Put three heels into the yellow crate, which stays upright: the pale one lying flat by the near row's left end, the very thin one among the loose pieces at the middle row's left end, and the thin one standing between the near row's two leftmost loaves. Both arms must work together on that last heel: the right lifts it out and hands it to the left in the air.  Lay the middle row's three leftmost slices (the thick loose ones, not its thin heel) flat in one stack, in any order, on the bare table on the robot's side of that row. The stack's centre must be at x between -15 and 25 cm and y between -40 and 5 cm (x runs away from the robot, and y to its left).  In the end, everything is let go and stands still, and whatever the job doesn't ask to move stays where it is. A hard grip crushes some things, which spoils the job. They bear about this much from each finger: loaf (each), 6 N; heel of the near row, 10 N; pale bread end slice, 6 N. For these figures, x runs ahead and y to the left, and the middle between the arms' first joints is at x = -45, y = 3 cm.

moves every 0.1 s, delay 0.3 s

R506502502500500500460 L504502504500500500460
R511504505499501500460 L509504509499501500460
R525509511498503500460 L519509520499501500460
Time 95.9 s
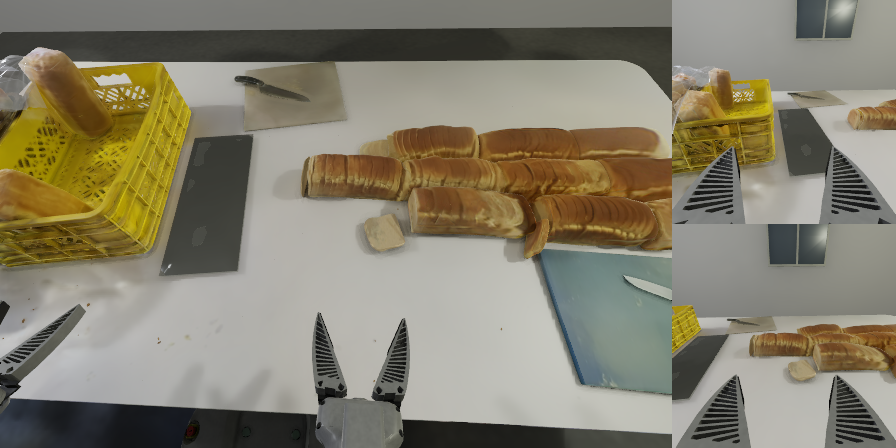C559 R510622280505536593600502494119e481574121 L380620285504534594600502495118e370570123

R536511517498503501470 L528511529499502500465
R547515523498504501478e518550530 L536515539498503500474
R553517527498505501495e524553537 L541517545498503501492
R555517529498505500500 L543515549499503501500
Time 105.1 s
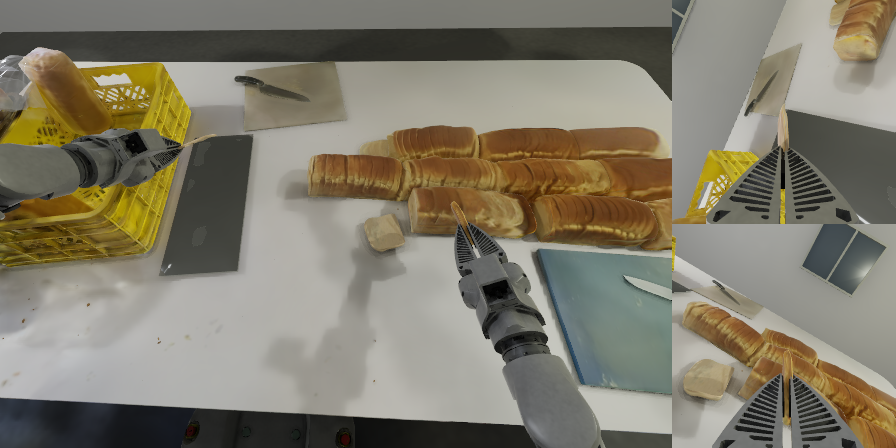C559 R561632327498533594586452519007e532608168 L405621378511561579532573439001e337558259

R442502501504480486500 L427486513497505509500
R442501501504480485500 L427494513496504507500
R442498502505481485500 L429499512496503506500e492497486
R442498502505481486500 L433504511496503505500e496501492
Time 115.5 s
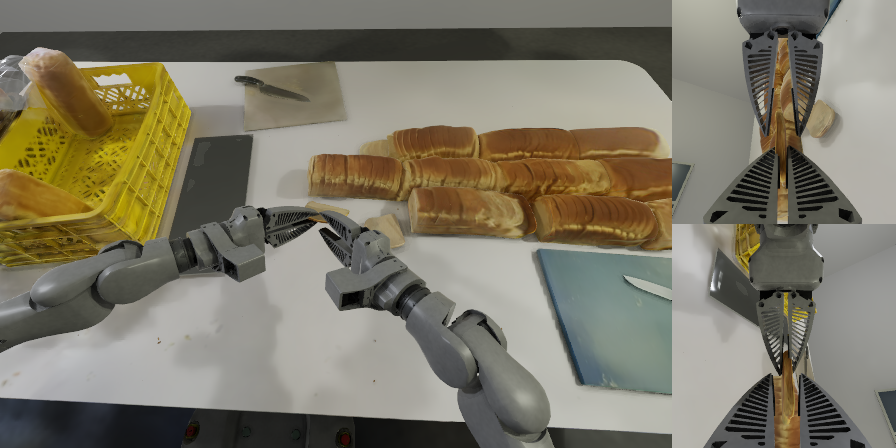C559 R494633331446535576508412547033e546602183 L488635337580534550491589455009e348587253

R504497495
R508495489
R515491479 L493499503500498501500
R520490471 L486497506500497501500
R520500476495504504540 L470492512499493502500
R518509484491508507540 L456491516497490503500
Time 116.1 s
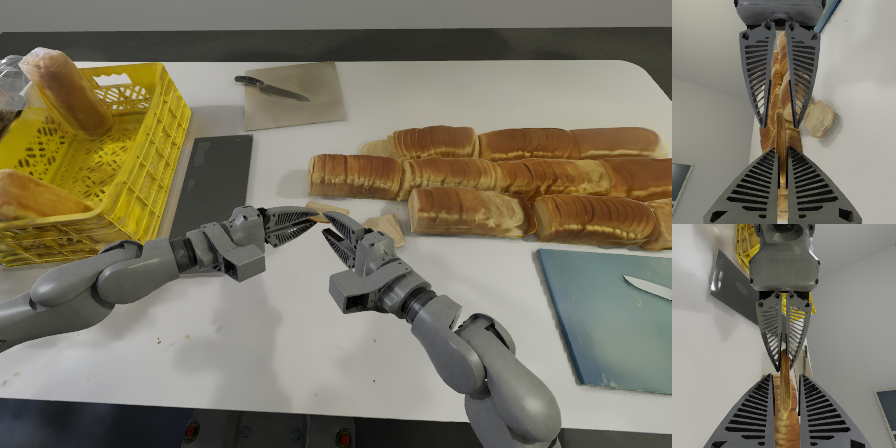C559 R496631329447535577508412546033e547601181 L488635337579534551491589454009e348586252

R521516499487514511540 L444488521497487505500
R522519508485517513540 L438487523497485505500
R521522511484518514540 L436485524497485505500e481490487
R519520512484518515524 L435486523496485505500
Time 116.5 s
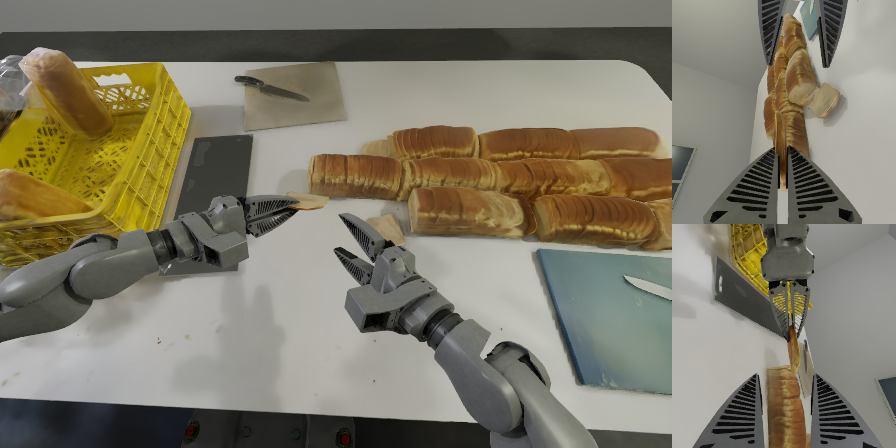C559 R504629322450536578518416551074e547598173 L475631343572538558493587452009e342584250

R519519513485518515509 L436488522496485505500
R519518514485518515500 L436487523497485506500
R519518513485518515500 L436483525497485506500
R519517513485518514500 L436480526497485505500
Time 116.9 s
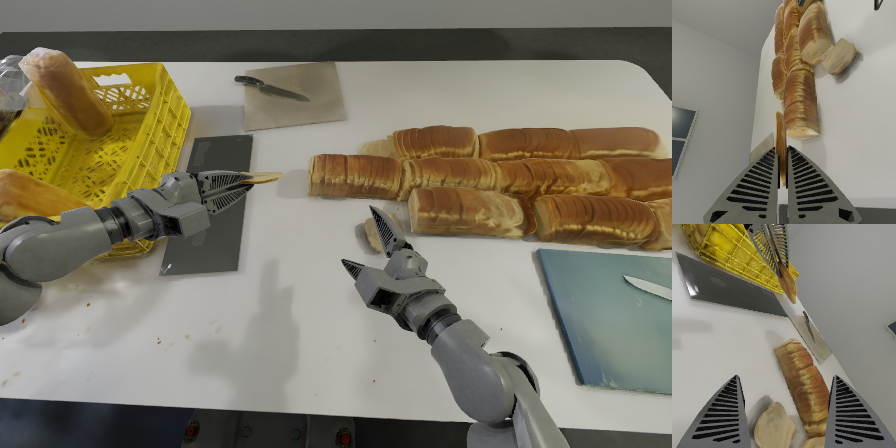C559 R512637326461544581548434558118e542602172 L450625354555545570498585447009e335578247

R518518513485517515500 L436480527498485505500e496489502
R517517514485517515500 L435480527498485505500e498489504
R518517514485518515500 L435483526497485505500
R518516514485518515500 L435480527498485505500
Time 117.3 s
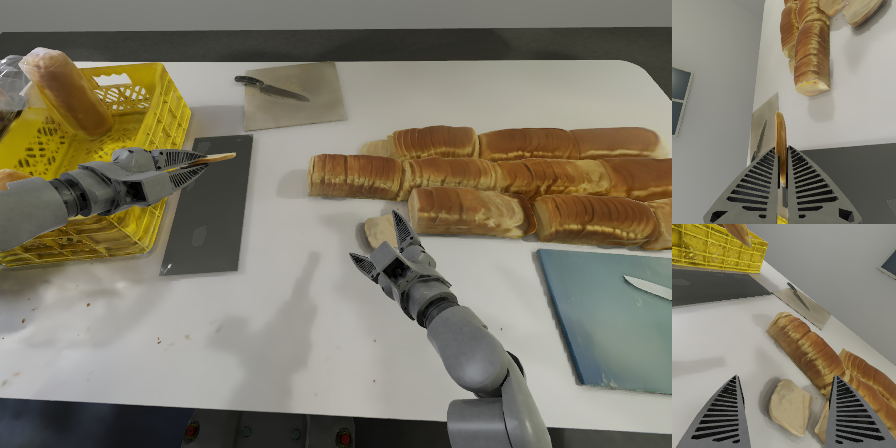C559 R521646332473554579576462553119e538608180 L422618367533553578503582443009e331571247

R516516515486516513500 L433481525498485505500
R513516516487515511500 L432486520497486505500
R508516516489511508500 L429491516497487505500
R503516515491508506500 L428495513496488504500
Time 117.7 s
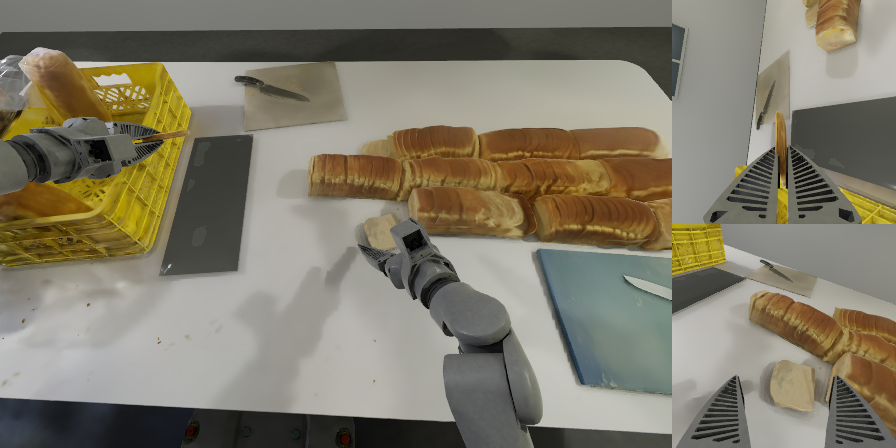C559 R528653335478564574591485539119e534612192 L400613376516558580509580441009e330566249

R500517515492505503500 L427499509495488504500
R496518515492502501500 L429499508495489504500
R497514514494501499500 L430500508496490504500e497493499
R501510512496501498500 L429499508496490504500e499494501
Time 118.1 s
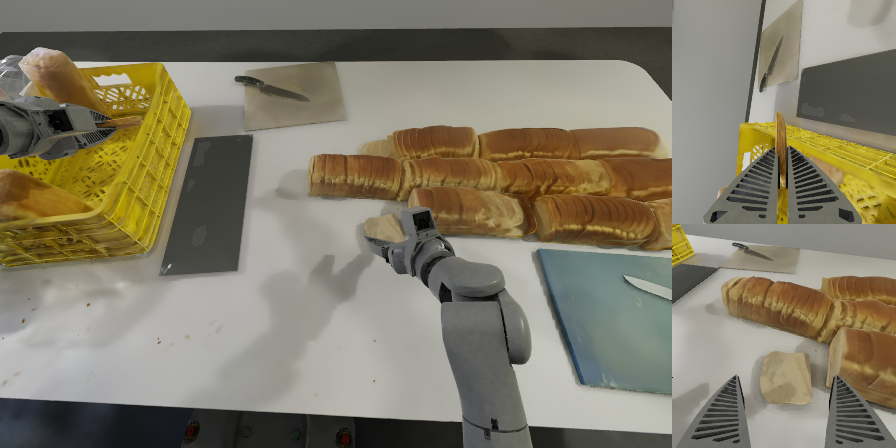C559 R532660341482572567596499527119e530612206 L373610382498563578515577438009e329560250

R501505506 L436507507496491504500
R501502502 L443511508496492504500
L458522509497494503500
L469529509498496502500
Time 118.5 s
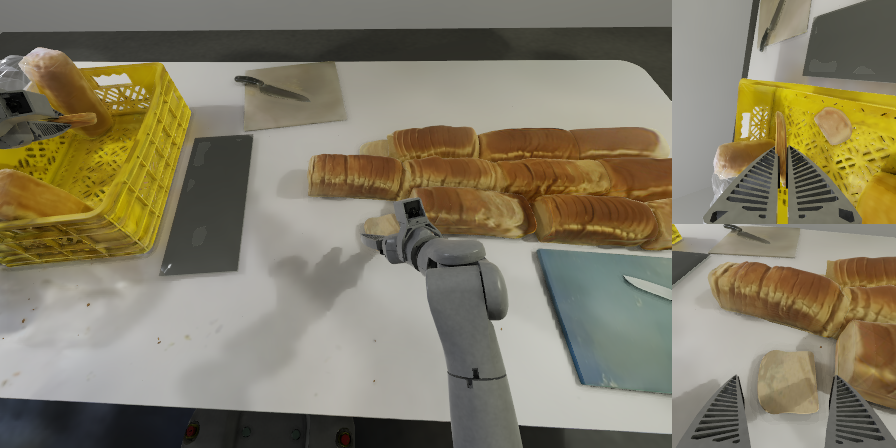C559 R530666346483577561597501526119e529611215 L345611386483567572521574436009e328556250

L485543508
Re505497500 L495553507
Re506497500 L502561506
L503562506
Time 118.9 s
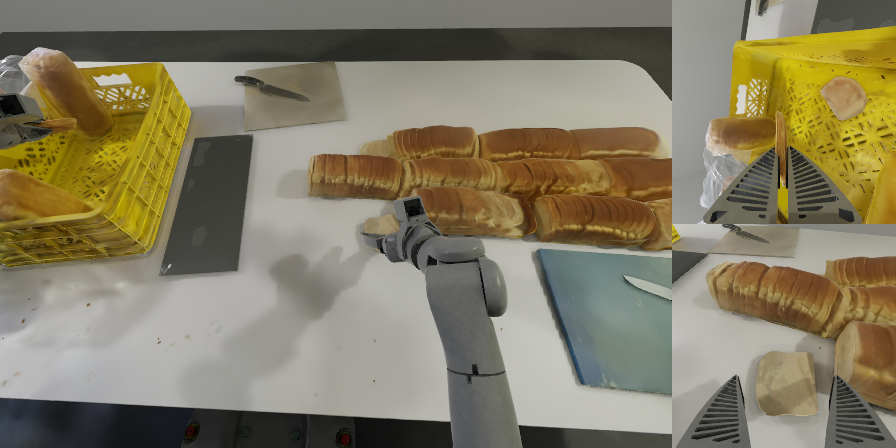C559 R531666346483577561597501526119e529611216 L328619391475568569524573436009e330557253

L504561505
R498499500 L504558505
L504549505
L505541504
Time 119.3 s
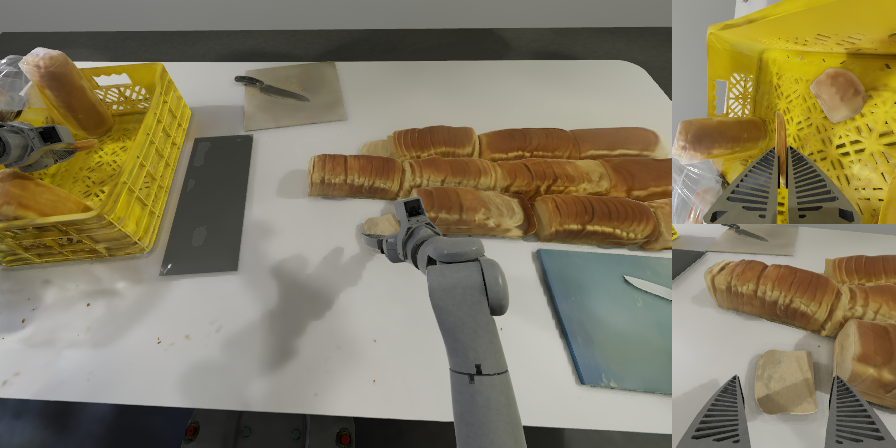C559 R531667346483578561597501525119e530610216 L327643394474568568524573436009e336565256

L505530504
L504523503
L504512502
L504504501
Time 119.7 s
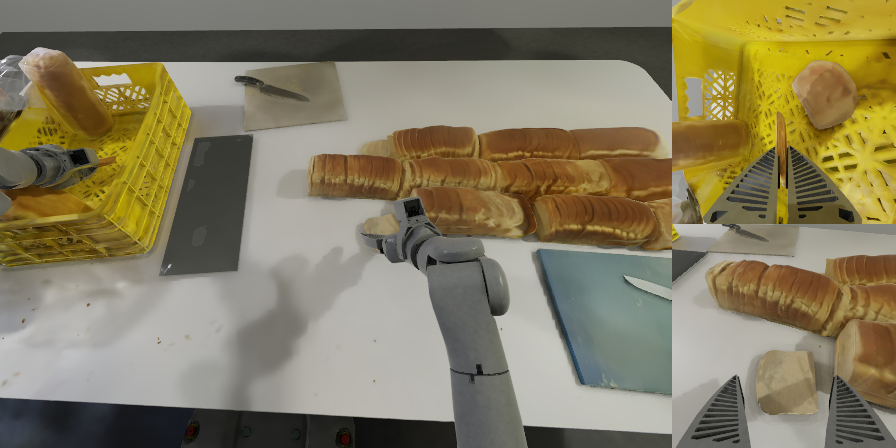C559 R531666346483578561597501526119e530610216 L327657396474569568524573435009e342570259

L503501501
L503501501
L503501501
L503501501
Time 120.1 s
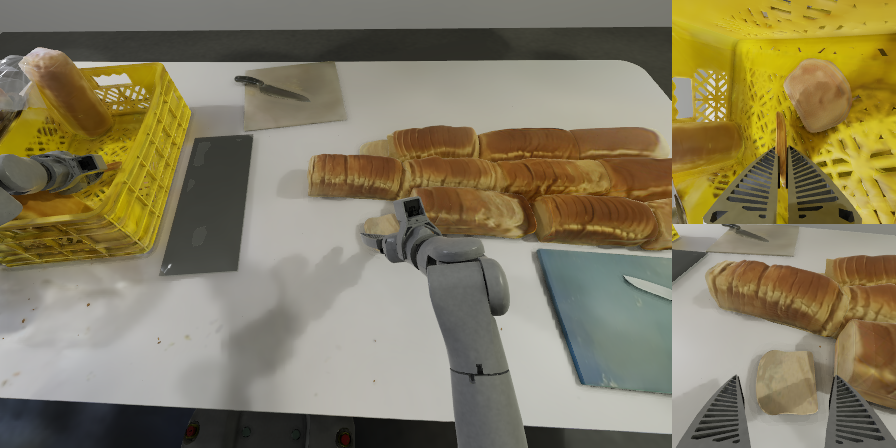C559 R531666346483578561597501526119e531610216 L327661396475569568524572435009e345571261

L502501501
hold
hold
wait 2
R499504503498501500500 L500503497500500500540
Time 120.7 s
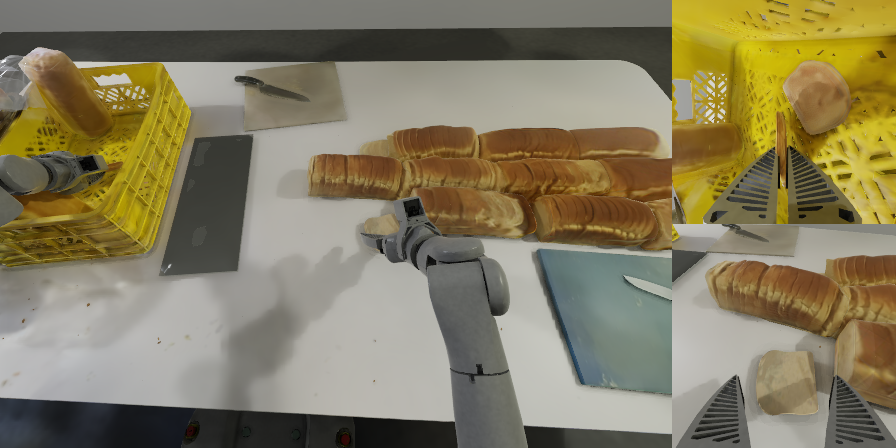C559 R531666346483578561597501526119e530610216 L328661396475569568523572435009e345571261

R498508506496502499500 L501506494500500500540
R499511509495503499500 L500510490500499500540
R500512512495503498500 L498511488500499500535
R500512512496503498500 L498510487499499500525
R500510511 L497509487499499500512
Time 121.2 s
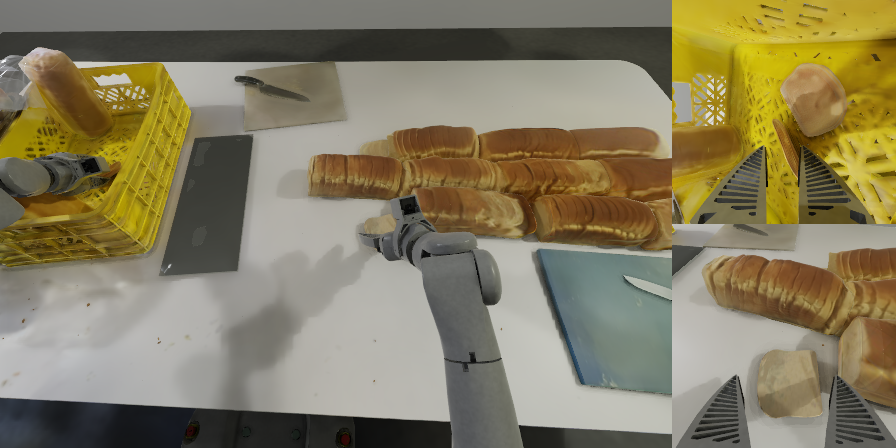C559 R529669347484580558597502524119e529609220 L329662396476569568523572435047e344572260

R500510509499501500487 L498495486
R500509508500500500487 L498483485
R500507508501500500493 L496468486
R500506506 L495460487
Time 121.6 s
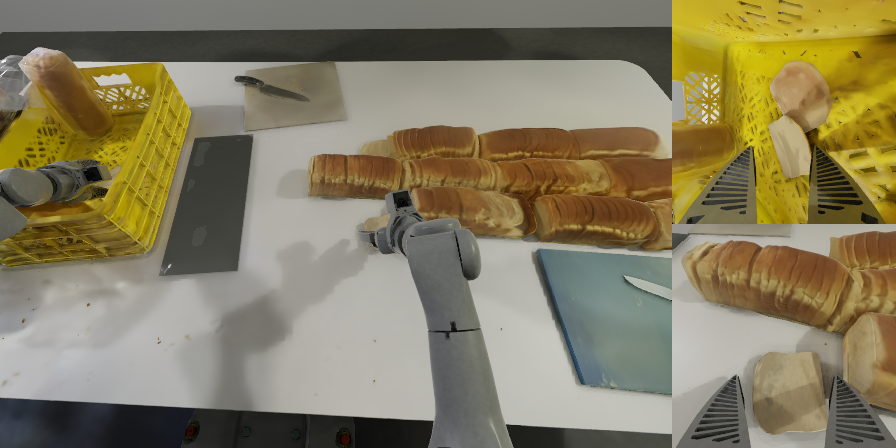C559 R529674351487583554598502522116e526608226 L329665392476569568523572435075e341573257

R500504504 L495446491
R501501502 L495437494
Re505497501 L494429497
Re506497501 L494429498
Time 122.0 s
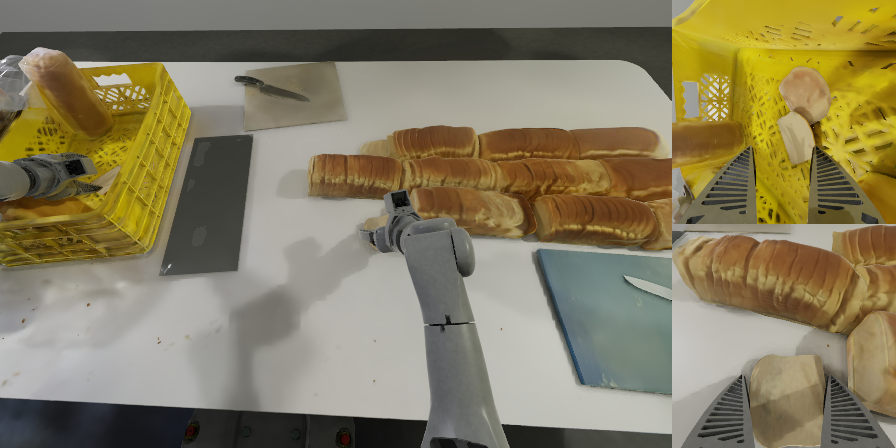C559 R529677353486583555598502522104e525608228 L330653386476570567523571434075e334570252

R503499502 L494436498
R502500501 L495443499
L496460499e496490498
L496473500e498495498
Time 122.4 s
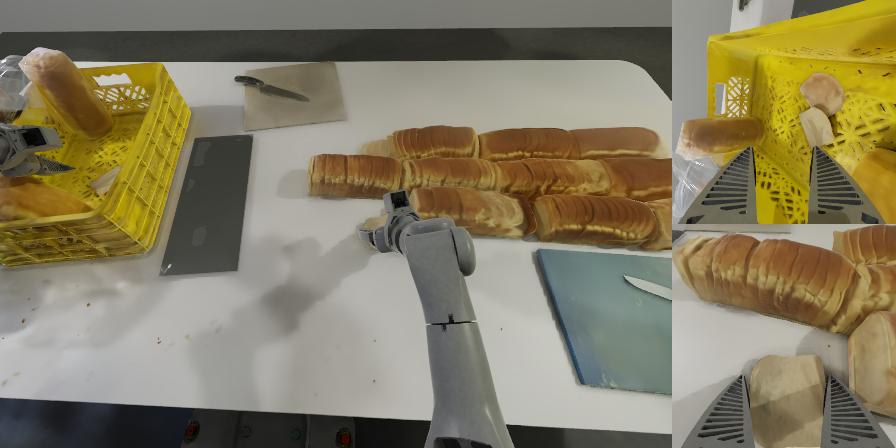C559 R529677353487583555598501522104e526607228 L330626384476570567523571433075e328560249

L499491499
L499496500
L498498500
L498498499
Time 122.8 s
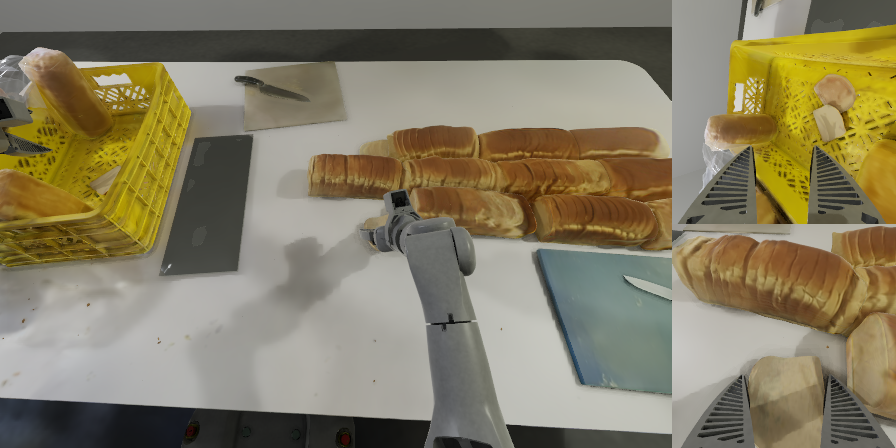C559 R529677354487582555598501522104e526607228 L329615384476570567523572434075e327556249

L498499499
L498499499
L498499499
hold
hold
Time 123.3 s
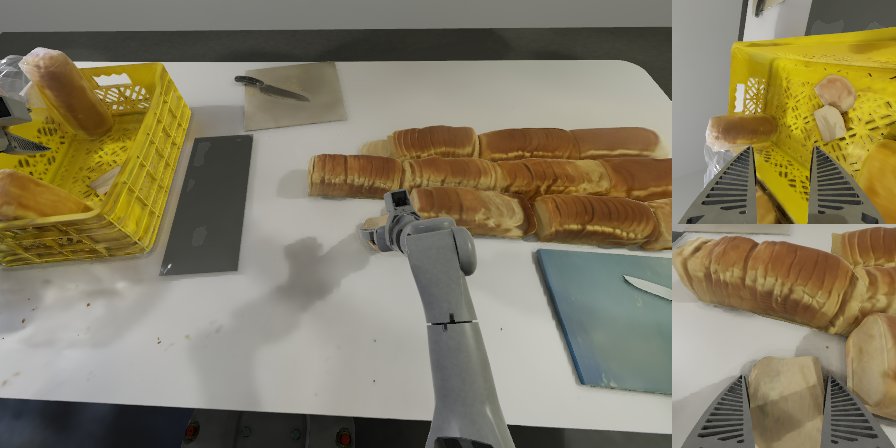C559 R529676354487582555598501522104e526607228 L329615384476570568523572434075e327556249

hold
hold
R500500500499500500485
R500500500499500500485
R500498501500500500493
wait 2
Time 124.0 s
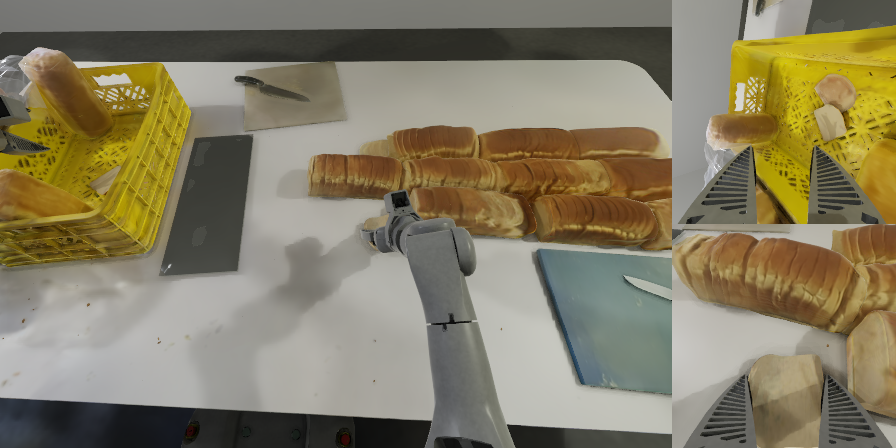C559 R529677353487583555598501522093e526607228 L329614384475569568523572435075e327556249

hold
R500500500500500500495
R500500500500500500495
hold
hold
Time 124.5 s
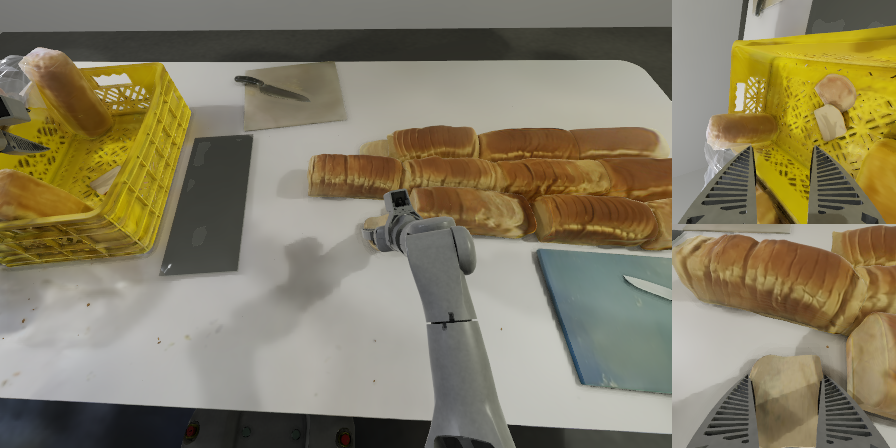C559 R529677354487583555598501522088e526607228 L329614384475569568523572435075e327556248

hold
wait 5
L507500499501502500469
L513500498501504500469
L530502494502508499483
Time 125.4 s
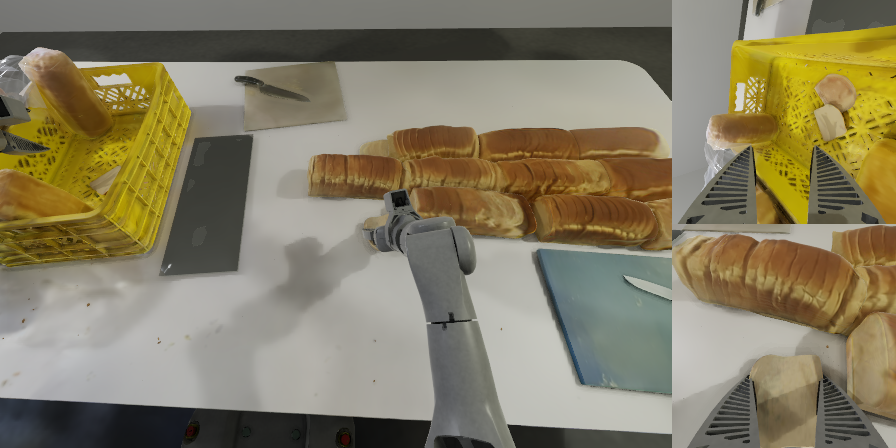C559 R529677354487583555598501522085e526607228 L329614384475569568523572435075e326556248

L544502491503511498500
L558505487504515499500
L565506485504518499500
L569507483504519499500
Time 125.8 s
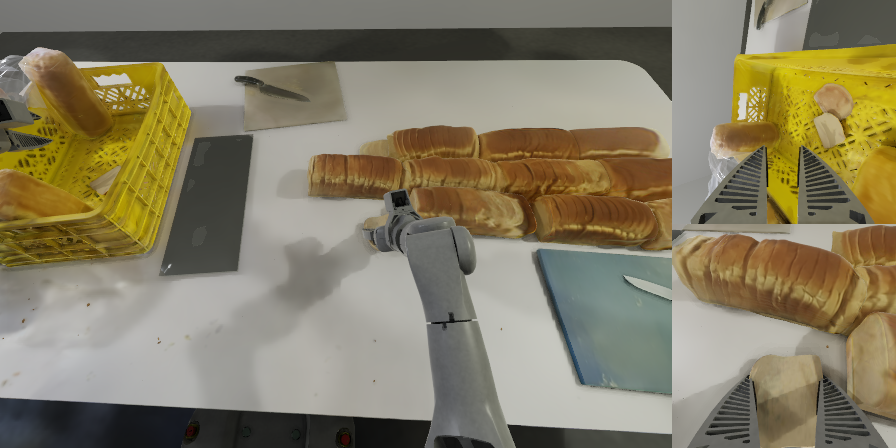C559 R529677354487583555598501522085e526607228 L336613382481567571520574436041e325556245

L568506483504519499500
L569508482504518499500
L568508482505517499500e499516488
L568511481506516499500e501521490
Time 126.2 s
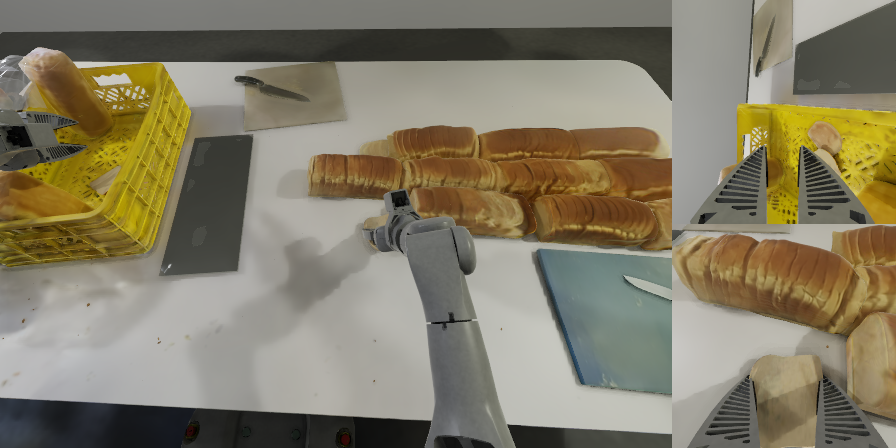C559 R529677354487583555598501522085e526607228 L361613376499562578506578438042e321559238

L569518480507515500500
Re506497500 L568520478508513500500
Re507497500 L567521477509512500500
R502496498 L566523476510510501500
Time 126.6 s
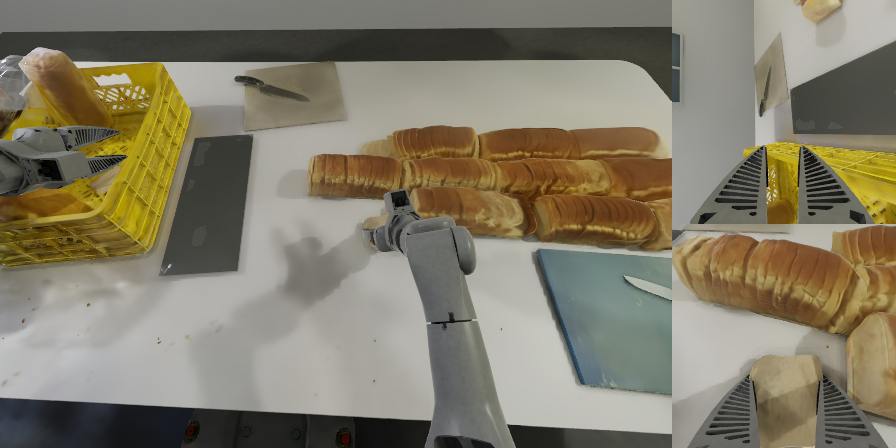C559 R529677354487583555598501522085e527607228 L389615369519553583493585447042e321566234

R503492495 L565526475511509502500
R500487490501502501500 L563526475512508501500
R495484488502504503500 L561526475513507501500e526547495
R483482487504507507500 L560527475513506501500e531549493
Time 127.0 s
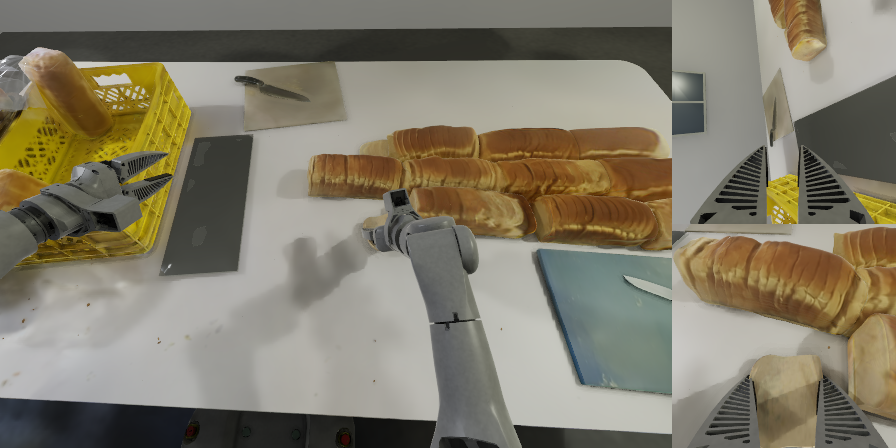C559 R528675353486583555598501522085e527607227 L411622360529542586485591461042e324575233

R474480487506508509500 L562531474512506501500
R463481486506508510500e474519477 L561530475512506501500
R457481488505508510500e468517480 L560527477512506501500
R455480490505508509500 L560527477512506501500
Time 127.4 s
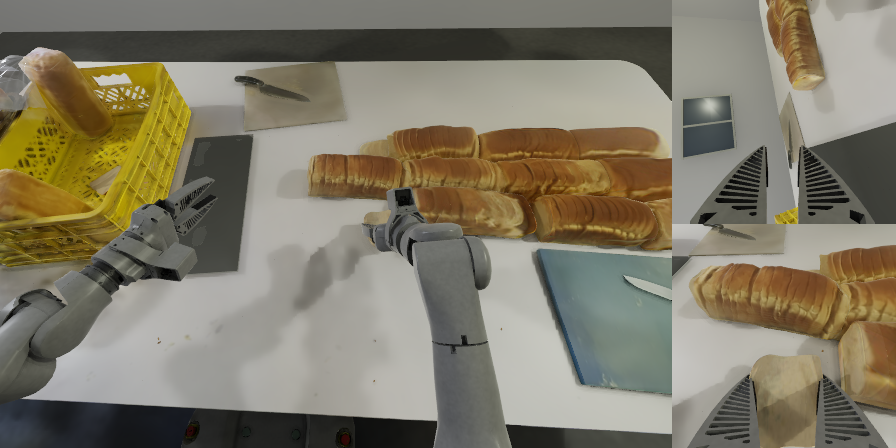C559 R527666351487578561599505515085e524610223 L434631350537525589480596481042e335592231

R451478492506508510500 L560527477513506501500
R451479493506507510500 L561527476513506502500
R454481493505507509500 L561527476512506502500
R468487495503505506500 L560525478512506502500e559520495
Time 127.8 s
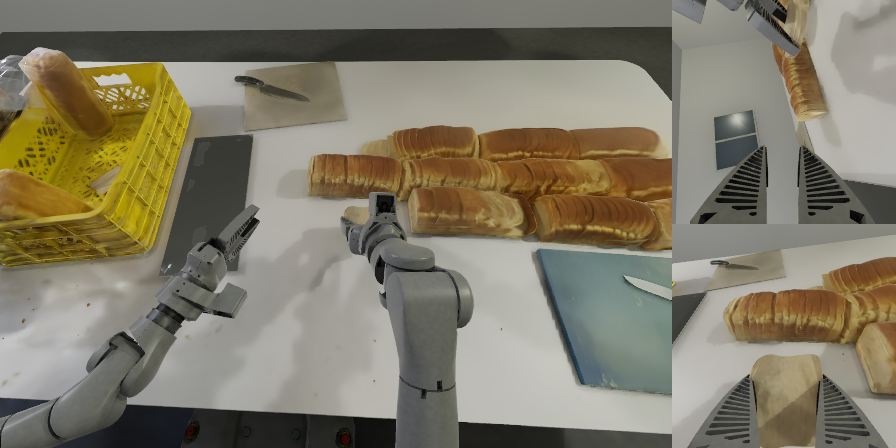C559 R510656348487569571599517502085e508617215 L460642339546506589477597505042e353607229

R478491497502503504500e489502491 L559524479512506502500e564514497
R488496498e504502494 L545517493506504500500
R495498499 L531505509
R497500499 L521496521
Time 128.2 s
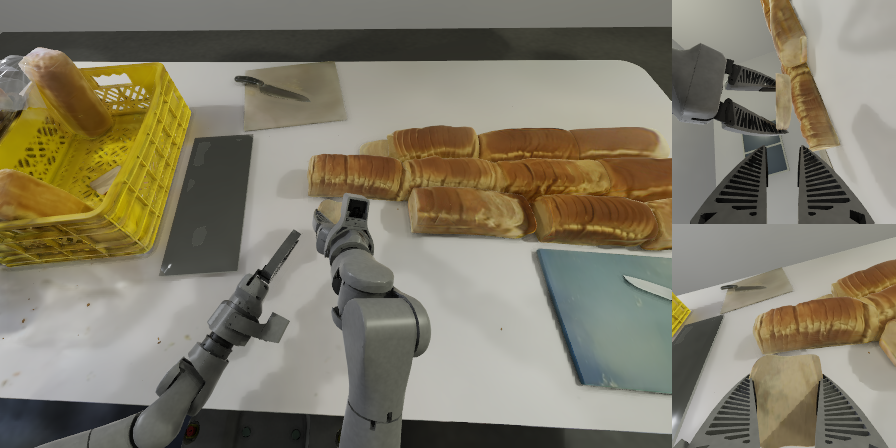C559 R498650347486564575597525496085e494619212 L478650331551493586476594523042e371614228

R495500499 L518495523
R495500499 L515496519
R495499499e514501498 L512496516
R498499500e514501498 L507498509500501500488
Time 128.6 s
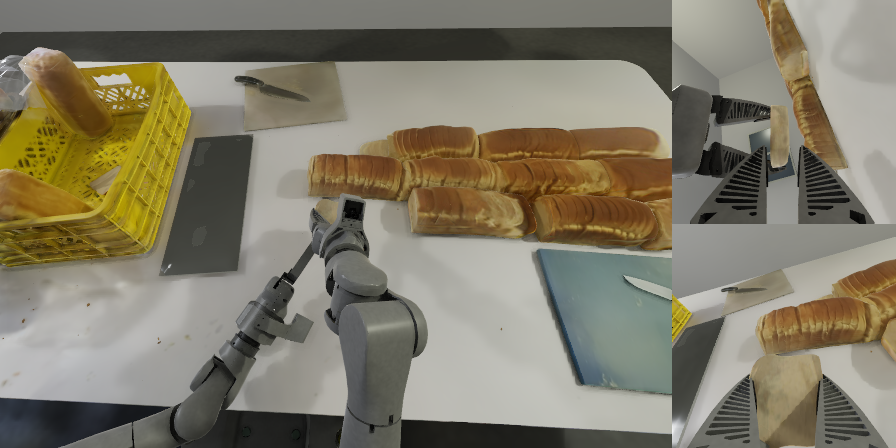C559 R497650347487564576596526495085e495620210 L489653333553490584476593526042e385615231

R503502500 L504498503500501500488
L503500500500501500492
R498500499 L503500500
L503500500
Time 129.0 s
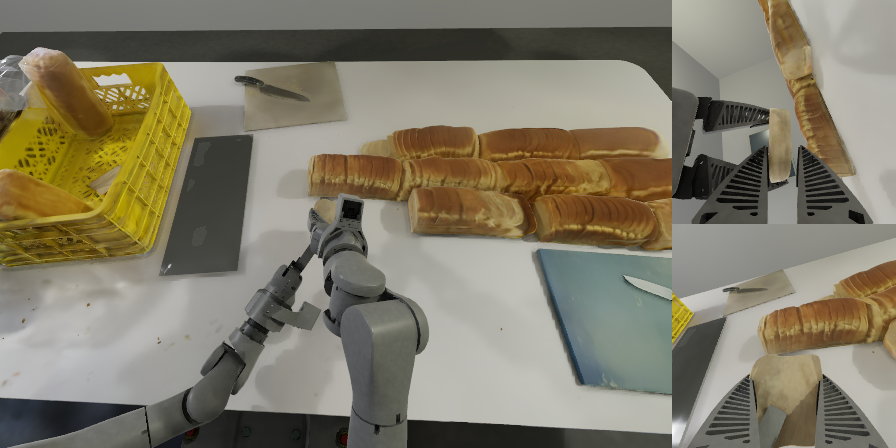C559 R497650347487564576597526496085e498620210 L493652338553490584476593527034e390613234

L503500499
L502500499500501500494
L501500499500500500494
L501500500
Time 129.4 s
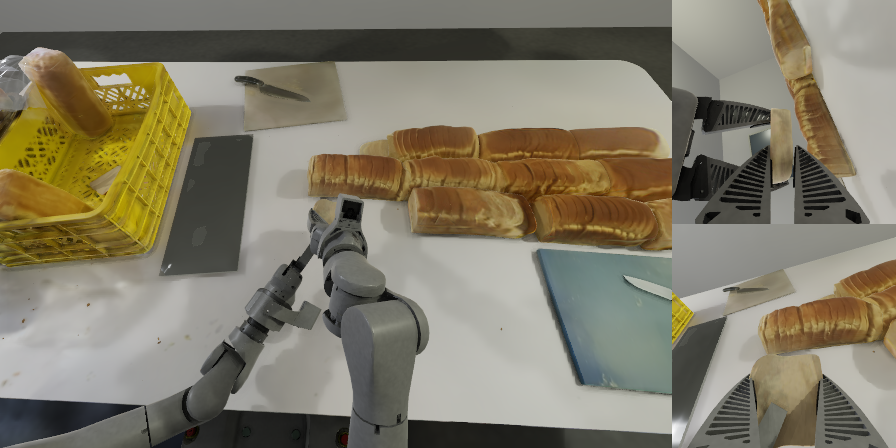C559 R496650347486564576596526496085e498620210 L493652339553490584476593527029e390613234

hold
hold
hold
hold
